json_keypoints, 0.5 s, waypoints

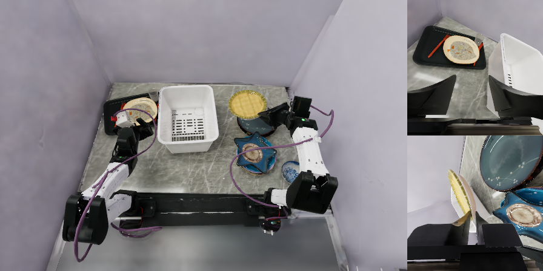R 363 -279 231, 74 29 -61, -49 -39 -78, 13. L 343 292 161, 96 10 -25, 19 -93 33, 86. Camera -174 17 959, 51 -3 -86, -1 -100 3
{"right": {"points": [274.1, -314.0, 304.4, 371.0, -272.8, 244.5, 354.6, -285.8, 218.3]}, "left": {"points": [228.1, 279.3, 191.3, 353.4, 242.8, 178.2, 333.6, 340.8, 143.5]}}

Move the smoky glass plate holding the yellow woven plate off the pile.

{"right": {"points": [146.3, -221.6, 331.7, 223.6, -148.3, 275.6, 216.5, -156.5, 258.8]}, "left": {"points": [228.1, 279.3, 191.4, 353.4, 242.8, 178.5, 333.7, 340.8, 143.8]}}
